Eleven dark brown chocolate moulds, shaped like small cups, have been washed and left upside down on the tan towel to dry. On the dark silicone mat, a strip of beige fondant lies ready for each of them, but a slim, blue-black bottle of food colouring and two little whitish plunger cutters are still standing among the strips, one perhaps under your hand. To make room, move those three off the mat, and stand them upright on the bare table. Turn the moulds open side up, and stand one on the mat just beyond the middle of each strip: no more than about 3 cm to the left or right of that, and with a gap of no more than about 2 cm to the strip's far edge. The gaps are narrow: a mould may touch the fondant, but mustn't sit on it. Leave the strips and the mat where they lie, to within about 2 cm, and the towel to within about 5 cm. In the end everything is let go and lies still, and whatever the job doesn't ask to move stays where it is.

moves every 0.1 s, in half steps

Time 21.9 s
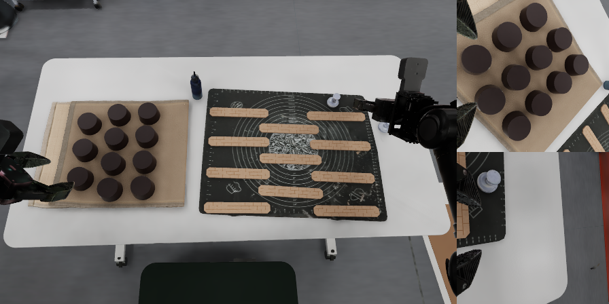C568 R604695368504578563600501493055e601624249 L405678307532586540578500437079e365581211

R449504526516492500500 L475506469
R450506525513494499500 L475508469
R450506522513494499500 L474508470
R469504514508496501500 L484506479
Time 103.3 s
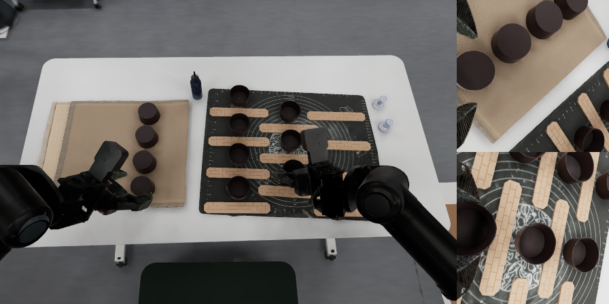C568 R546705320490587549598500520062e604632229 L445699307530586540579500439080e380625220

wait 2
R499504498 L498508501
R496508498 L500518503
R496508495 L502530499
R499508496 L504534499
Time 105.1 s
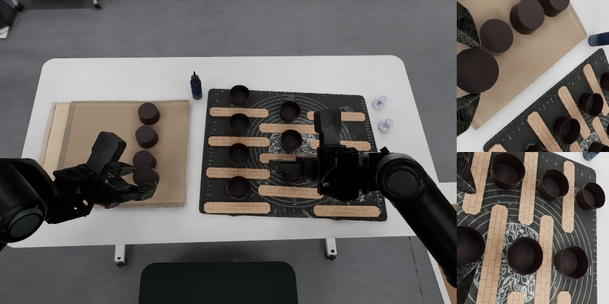C568 R540695321476587543597520514084e605630232 L450692309537583541580494440058e381626221

R480480517486510533500 L552472523506496468490
R479478518486510533500 L554480522505496466490
R478480517485510532500 L554484522504498468490
R478480517484510533500 L552484523504496468490
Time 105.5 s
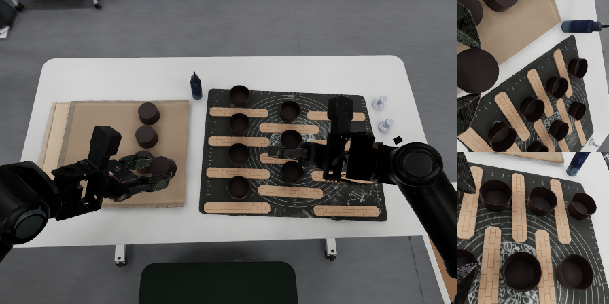C568 R534690325455582535588547503084e603630235 L462686315557569545577476441058e384630218

R478480517485510534500 L554482525504496468490
R480480517486510533500 L554482522504496468490
R478480514485510532500 L554482525506496468490
R476480515485510532500 L557484522505498466490
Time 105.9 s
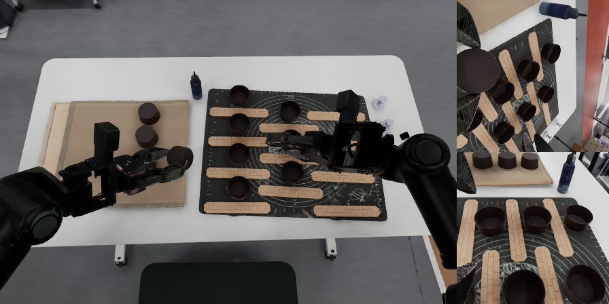C568 R529686328439573530574566491084e601631238 L474682320570552549571461441058e389636216

R478480517485510534500 L557486519504498468490
R478480517485510534500 L555484521504498468490
R478480517485510532500 L557484522504498468490
R476478515486510533500 L555484523504496468490
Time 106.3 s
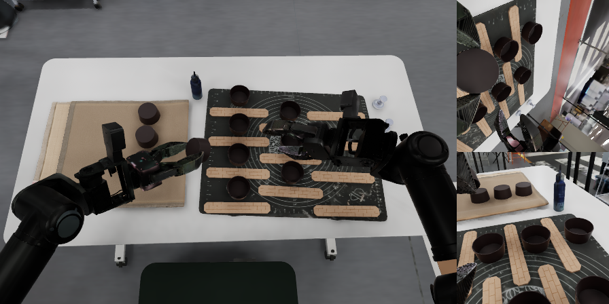C568 R524682331424559528555581479084e597633241 L485678325579533552561447441058e397642216

R476478515485510534500 L556478525505496466490
R478478514484510533500 L555478523505498466490
R476470515484510533500 L556474525504498468490
R475468514486508533500 L556468525504498468490
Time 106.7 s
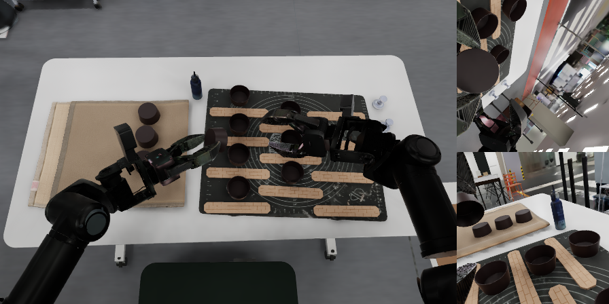C568 R518676334414542529532589466084e593634244 L496673329583511554548436440058e408648217

R485482508493504519500 L534476515504498480490
R488478508490506519500 L532474515503498482490
R482462513487508530500 L543462521505498472490
R481466512485508532500 L550458520505498466490
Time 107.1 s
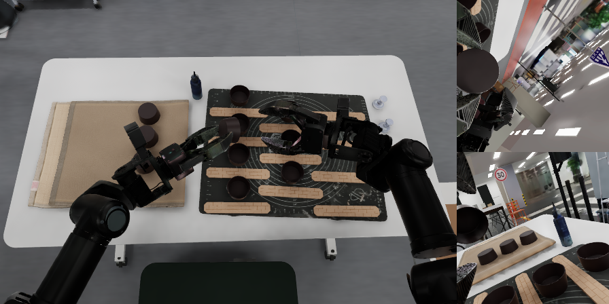C568 R516671336409530530516590459084e590635245 L503668332583498555539432438058e416652219

R484470509485508532500 L539466517504498468490
R488478505490506525500 L523476511502498475490
R493490501493504517500 L515484508501498483490
R499496498497502508500 L507490505502498490490
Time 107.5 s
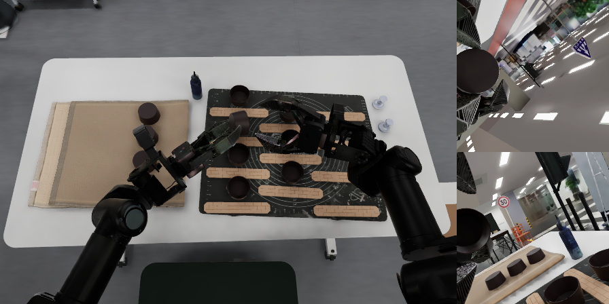C568 R513666338407516533498588452084e587637246 L508663335580482556527427437058e424654220

L503492503
L501496502e492498507
L501496502e490496506
hold
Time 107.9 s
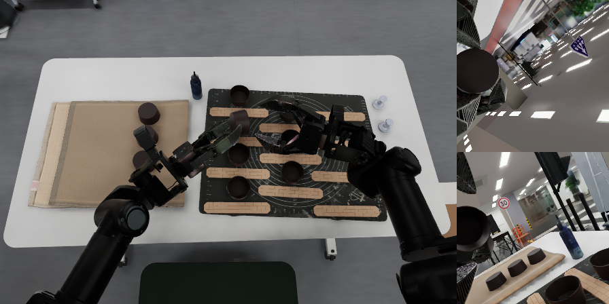C568 R513666338407515533497588452084e587637246 L509662335580480557526427437058e424654221

hold
hold
hold
hold
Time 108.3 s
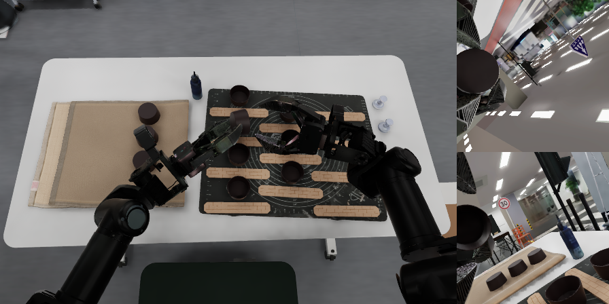C568 R513666338407515533497588452084e587637246 L509662335580480557526427437058e424654221

hold
R493500501 L508502501
R486502502 L514502504
R477500499 L521504503
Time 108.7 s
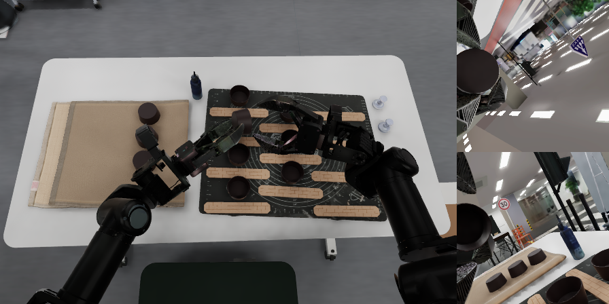C568 R512666338407515533497587452084e586638246 L510662335580480557526427437058e425654222

R473500497 L525504504e500496516
R480500496499500498468 L518504503e493496517
R492498497499500498468 L510504499
R499496498500500500473 L503504500
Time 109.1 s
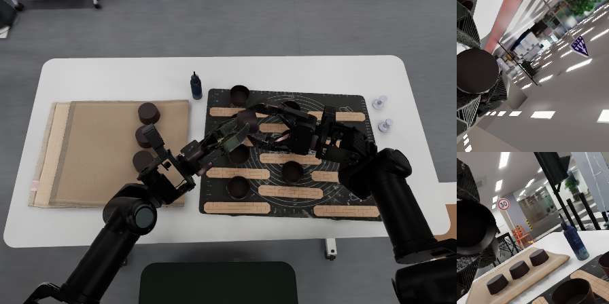C568 R508665337407515533497587451063e585639244 L513663336580480557526427437058e425653224

R502502499502500499488
R502502499502500499491 L502500499500500500522
R502502499502500499491 L500500500500500500522
R506502500500500500491 L496498498500500500519
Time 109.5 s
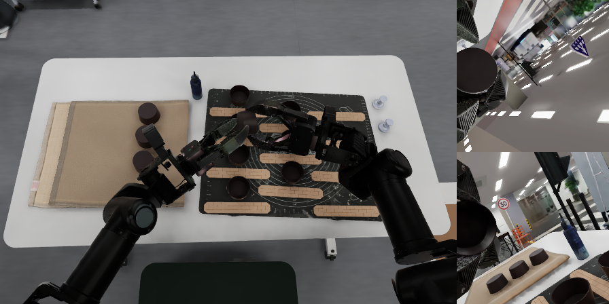C568 R508666337407515533497587451062e586639245 L513663336580480557526427437074e424653224

R511500504 L489498496500500500509e477494504
R532504512500500497490 L472498493500500503500e463490498
R547508517 L462498490
R558514526505500488490 L457502490498502510500
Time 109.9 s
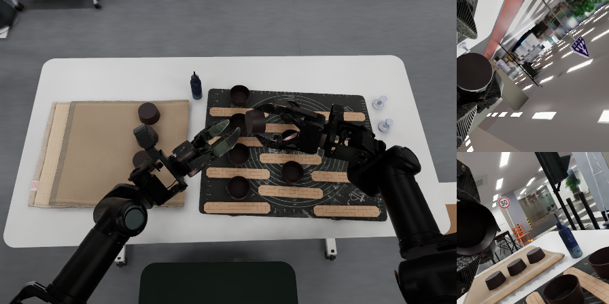C568 R514667339407517532499588452062e587636248 L507663335581482556528427437079e418651223

R556520528509498476490 L451510490497502518500
R557514532512498471490 L451512493497502524500
R557516535513498470490 L454514493497502527500
R554516535513496470490 L455516491497502527500
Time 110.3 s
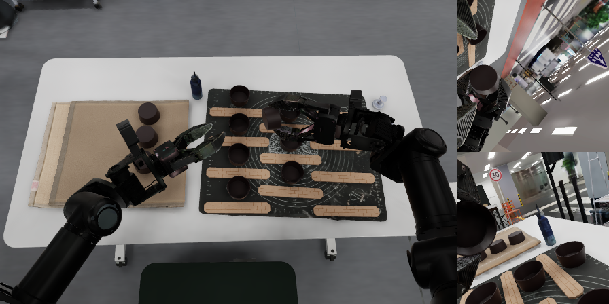C568 R526672344411533532519589459062e589629255 L498666333583498556539431439079e407647222

R553516536512496468490 L455516491497502527500
R554514538513496470490 L455518491495504528500
R554516535513496470490 L455518494497504527500
R554516535512498468490 L455514497497502527500
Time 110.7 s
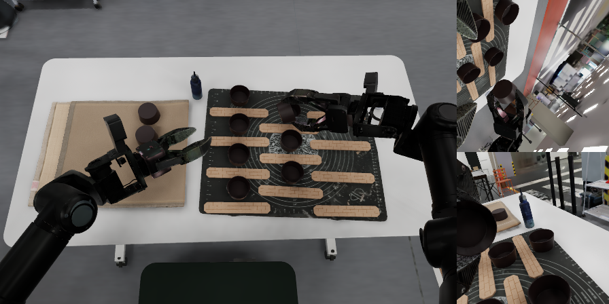C568 R536677351420550533540586468062e591620261 L489671332583517554551438440079e397641222

R553516533512498468490 L456518496497502527500
R552516532515496468490 L456514496497502527500
R552514535515494468490 L455516494498502528500
R552516535512494468490e506466516 L455514494498504528500
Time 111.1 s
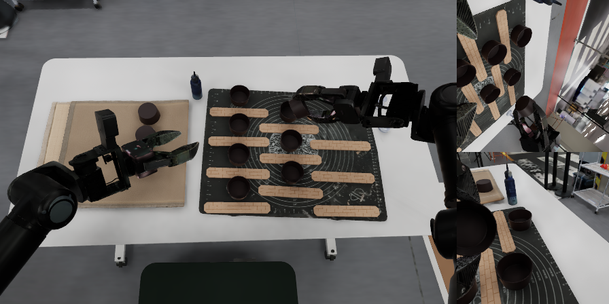C568 R547681357431563536559577477062e593615264 L480676330578534552562447441079e390635223

R553514536512496468490 L456516496497504527500
R557520532514496467490 L455516497497502527500e481480509
R553518530512496468490 L456518496498502528500
R552516532512496468490 L455514497498502528500
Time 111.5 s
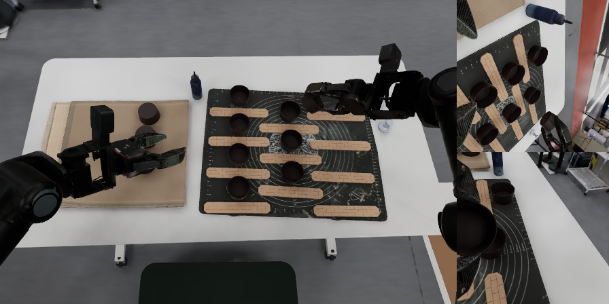C568 R558685364447575540576563485062e593610266 L471680329571551549570459442079e386631225

R550516533515496468490 L455514497497502527500
R552516532515494468490 L458518494497504527500
R550518530512494468490 L458520492495504528500
R552516532512496468490 L457518493497502530500
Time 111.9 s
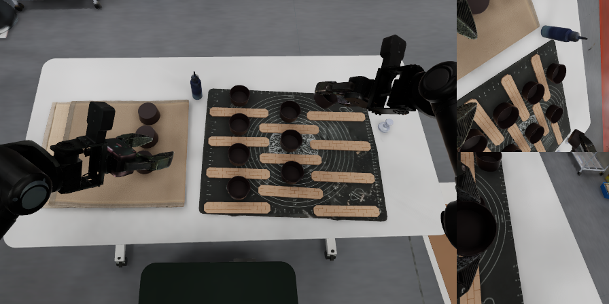C568 R568689369461581545588547491062e594609267 L463684328562564546575470442079e383626228

R547516533513496470490 L456516496498502528500
R548520530512494468490 L458518494497504527500
R549518532512494468490 L456520496495504528500
R539520529513494470490 L456518496497504527500
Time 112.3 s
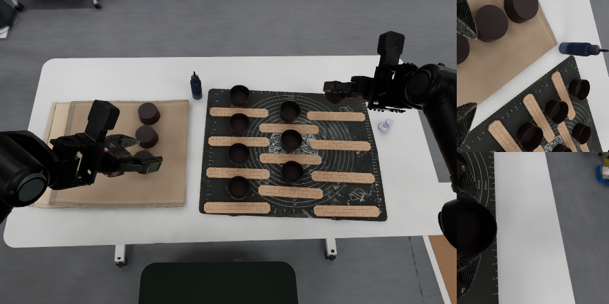C568 R579693376479583552597526498062e593609268 L453688326548576543579484441079e382623231

R537524524512496471490 L461518495497502527500
R519520510505496482490 L476512497499502517500
R508520506505496482490 L486510499499502514500
R511522509510496475490 L479516497497502521500
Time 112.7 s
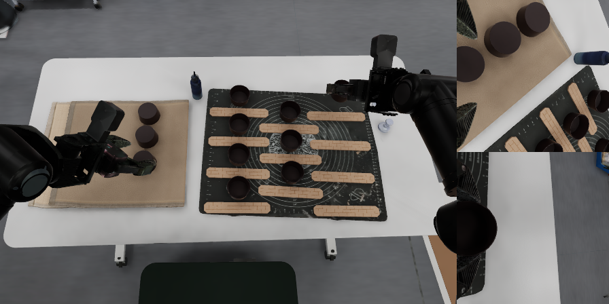C568 R585696380492582557600509501062e592611267 L447692326537583541580494440079e382622234

R501520502507496483490 L487510498498502515500
R499518498502498493490 L494508500500502506500
R505516503502500493490 L489514499500500506500
R504514502 L490514498
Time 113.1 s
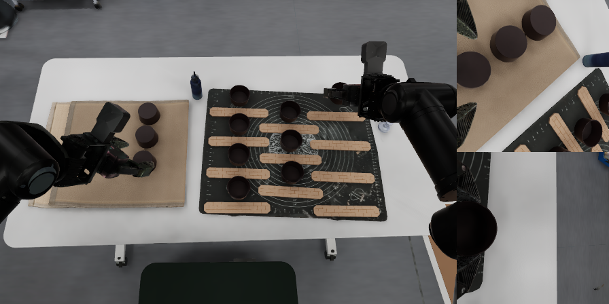C568 R585701380499581559600500502062e591614266 L445694325530586540580500440079e384622236

R500514500 L494512500
R501512502 L497514500
R498514501 L499518498
R500516500 L499520496
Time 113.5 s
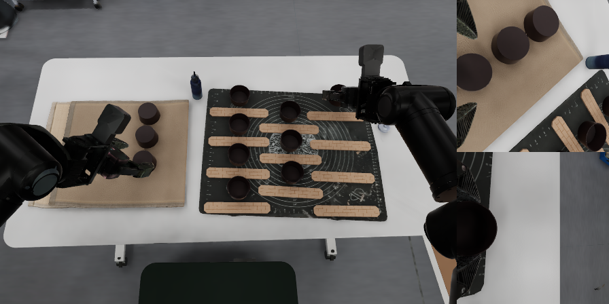C568 R586703380499581559600500502062e590614267 L444697326530586541580501440079e384623236

R502516499 L499520496
R500512500 L499514496
R500506500 L499508496
L500504497
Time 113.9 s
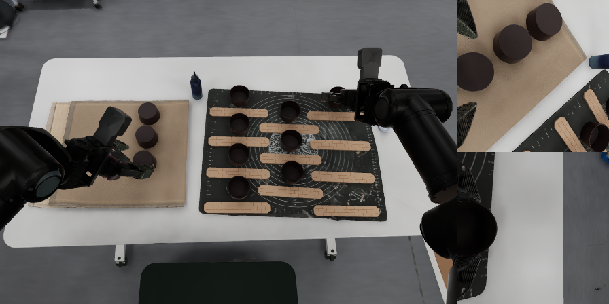C568 R586705380499581559600500502062e588615267 L444698326530587540580501440079e384623236

L500504497
hold
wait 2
R497504500 L501510502
R496506501 L501520502
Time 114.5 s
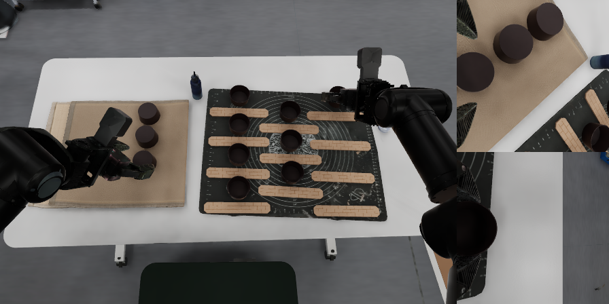C568 R586705380499580559600500502062e588615267 L444699326530587540580501440079e384624236

R497510500 L502530499
R499510498 L502534499
R500508500 L500528497499502498468
R499508498 L500518497499502498468
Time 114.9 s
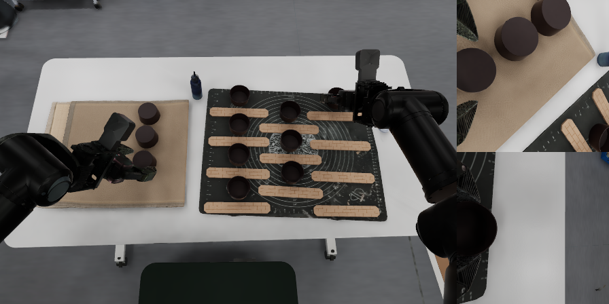C568 R585707380499581559600500502062e587616267 L444705326531586540579500439068e385625235

R500504500500500500523 L497508500498500501473
R500502500500500500523 L497502500498498501488
R500500500500500500520 L499496498500500500490
R500496500500500500509 L499490498500500500490
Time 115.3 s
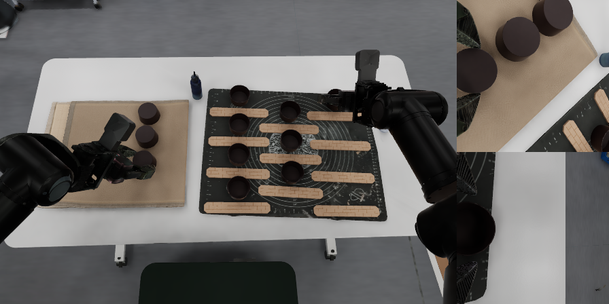C568 R585707380499580559600500502083e587616267 L444706325530587539579500439058e385625236

R499482498 L500466500500500500490
R499468498 L503444503
R490458495500500506500 L511430512505500496490
R481454490498500510500 L518432511503500492490
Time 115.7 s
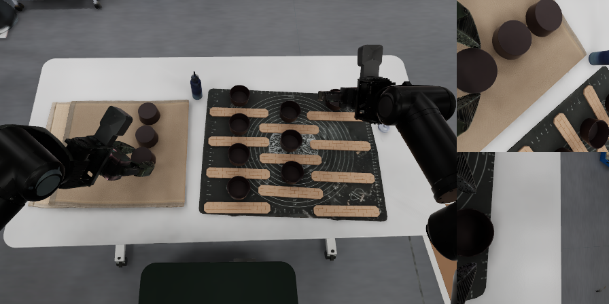C568 R583701379497581559600502502084e591614266 L446697325532586539579498439058e384623236

R471462483495502518500 L529448509504500483490
R459470475491502526500 L535460512506498476490
R455478470490504530500 L541476504503498473490
R457478472490504530500 L542484503502500475490
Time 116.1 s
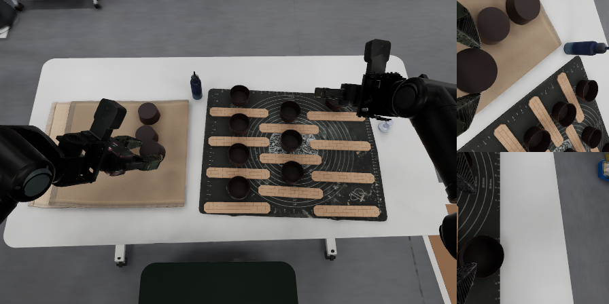C568 R576696374485583554598518500084e595613264 L453690326544580541579488439058e383623234

R455482470488504532500 L541486504502500475490
R455480470488504532500 L542486506502498475490
R457482469490506530500 L542486506503498473490
R457484469490506530500 L544484504503498473490
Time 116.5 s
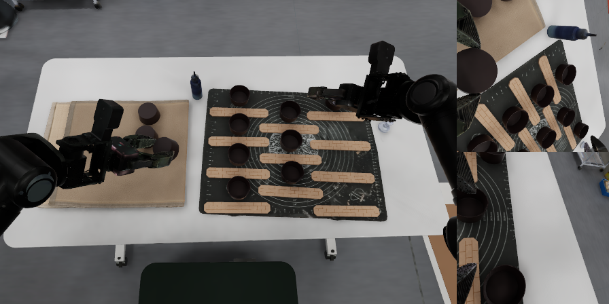C568 R564692367465581547591542494084e596613262 L463686328559568543575473439058e384626231

R455484467487504530500 L541486504502498475490
R455482470487504530500 L544484504502500475490
R454482471488504532500 L542486506503500473490e522530486
R453486467488504532500 L542486506503498473490e524532485
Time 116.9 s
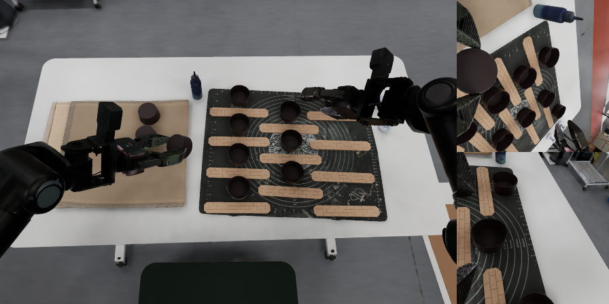C568 R555688361449575541579561488084e596615261 L472683328571555544568461438058e388631229

R453484467488504532500e494524490 L542486506500498473490
R453484467488504532500 L542484506500498473490
R451482471489506533500 L541484507503498473490
R455484470488504532500 L542486506503498473490
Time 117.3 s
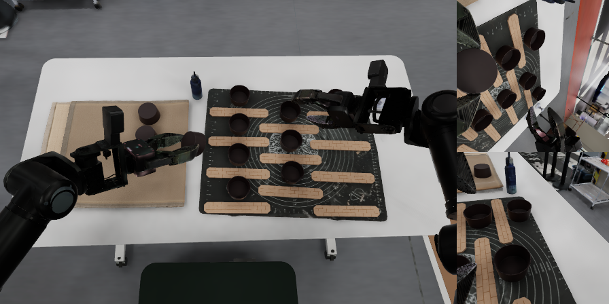C568 R544685354434565537563575480084e595620259 L481680330580539546560449438058e392636227

R453486467487504530500 L541488507502498475490
R452482470488504532500 L542488506502500475490
R451484466488504532500 L542488503502500475490
R453484467488504532500 L542488503502498475490
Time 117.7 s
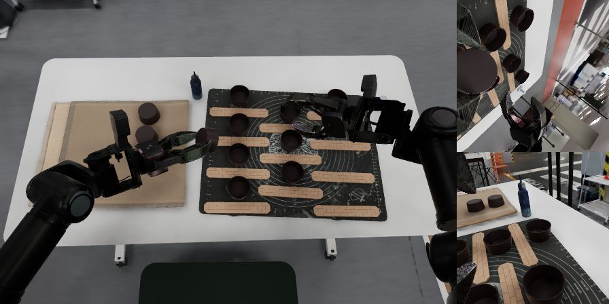C568 R536681349423553534546585473084e594623256 L489677331585525546551441437058e398641226

R451484466488502532500 L544486504502498475490
R451480468488504532500 L544484504502500475490
R454476469487504530500 L542476506503500473490
R451472466487504530500 L542472506502498475490
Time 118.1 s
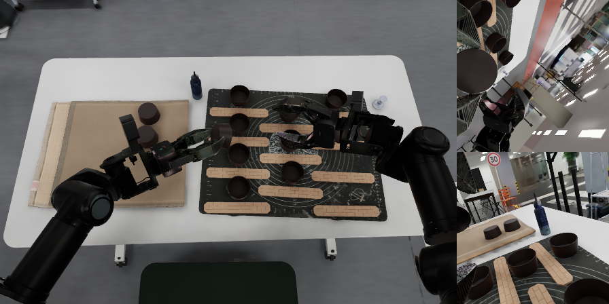C568 R526677342413537533525590464084e592629252 L498673331588507547540434436058e406646226

R470480481495502518500 L525484502500500484490
R470478478495500518500 L525478502501500483490
R463460476491502526500 L531464508501498477490
R459464472488504532500 L537458505502500472490
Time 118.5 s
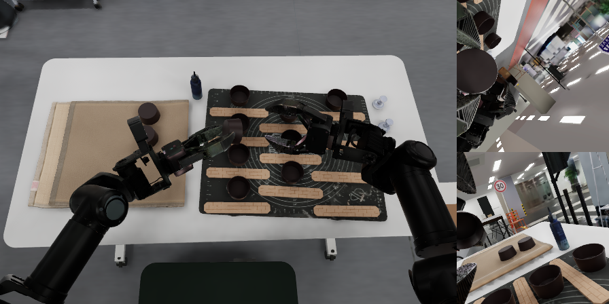C568 R518669337408522532506590457084e591634247 L505666332588492547528429435058e413649226

R466470477488504532500 L527466503503500473490
R478480484490502522500 L517478504501498480490
R485488489493500514500 L511484504499498487490
R495494494498500507500 L504494502
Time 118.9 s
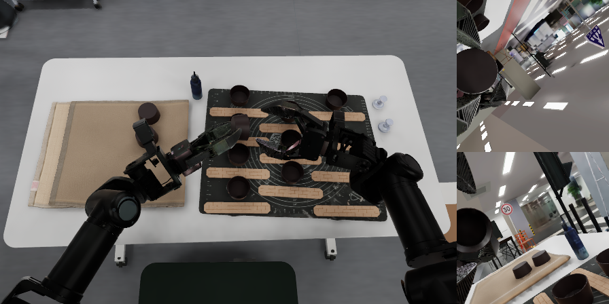C568 R514665334406510533493588452084e589637244 L509662332586481548520427435058e418651226

R497498497 L500496503
L497496503
L498496501
L498496501
L498496501
L498496501
hold
R493502501 L507498502
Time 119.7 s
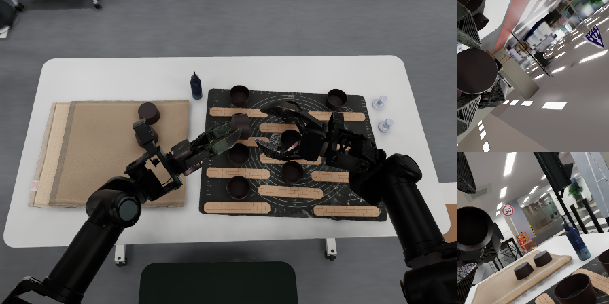C568 R513665334406510533492587452084e588638244 L509662332586481548520426435058e418651226

R486504502 L513500502
R479502500 L521504503
R476498497 L524508503
R483498496500500500468 L518506503
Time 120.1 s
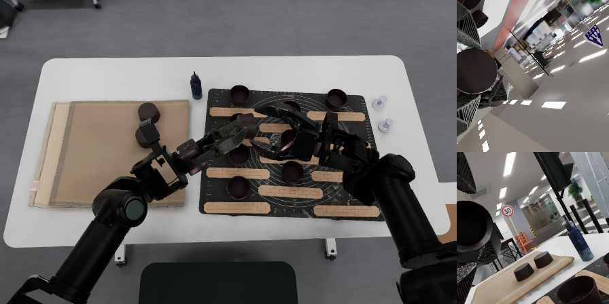C568 R509666334406510533492587452082e587639243 L512662333586480548519426435058e421652227

R492500497500500500468 L510504502
R496502498500500500473 L504504502
R497504497499500498488 L503502500e494496508
R496504495499500498491 L503502500501502502522e491496508
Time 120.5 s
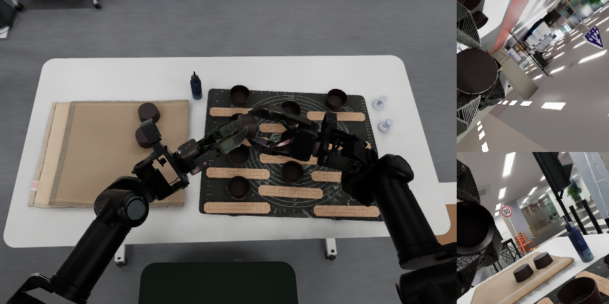C568 R509665335406510534492587452062e587639243 L513663333586481548520426435059e421651228

R498502494500498500491 L503500497501502502522
R503502497500498500491 L496500498500500500519
R511502504 L489500499500500500509
R529504506 L469500498
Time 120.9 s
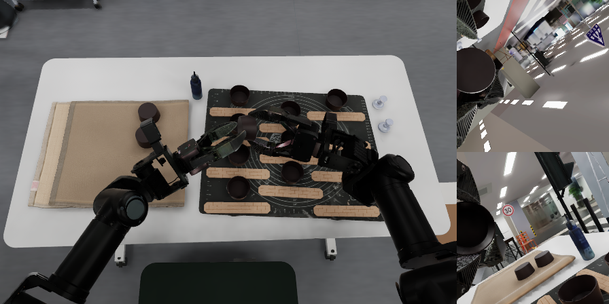C568 R510666334406510532492587452062e587638244 L512662333586481547519427435080e419651228

R548508509500500497490 L453496498500500503500
R560516514504500486490 L445504501498498513500
R561518515509498476490 L446510505499498520500
R561518518510496470490 L446514508498500525500
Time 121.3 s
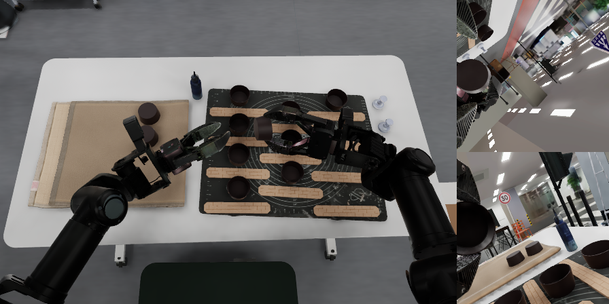C568 R519670335407517532501589454062e590635247 L503664333587488548525428436080e412649226

R559516522511494467490 L447518509498502528500
R558518521512494465490 L448514514499502530500
R558518521512494465490 L451518514499500530500
R558518518512494465490 L451518514499500530500
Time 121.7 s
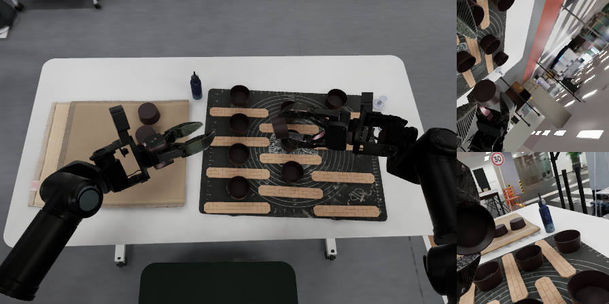C568 R533675339413540529528588463062e595627252 L492669335588510547541434437080e402643228

R557516519514494467490 L450518512498500528500
R556516518512494465490 L448516514499500530500
R556516518512494465490 L450518512498500531500
R557516519512494465490 L451518514498502531500
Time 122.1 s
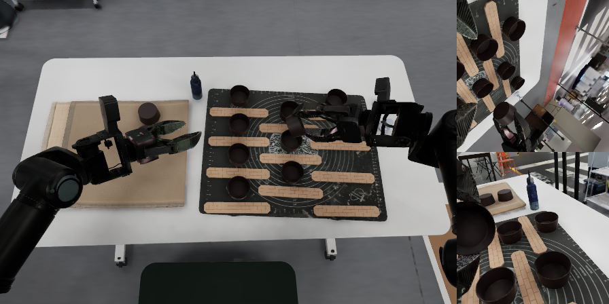C568 R543679342423556530549582471062e598622254 L483674337584527547553442439080e396638231

R557518519512494465490 L452518512499502530500
R554516519514494467490 L451520511499500530500
R556516518514494467490e523476496 L453520510497500530500
R556516518512494465490e521476497 L451520511497502530500
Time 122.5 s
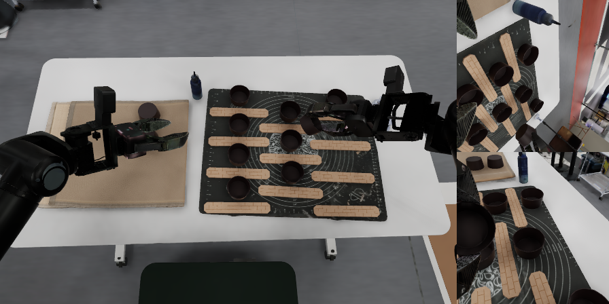C568 R554684346437571533568570480062e602618254 L474679338576546545564453439080e391632234

R557520516512492463490 L451518514499502530500
R554520516512492465490 L450520512499500530500
R554518516514494467490 L453520510497502530500
R554518516512494465490 L451520511497502530500
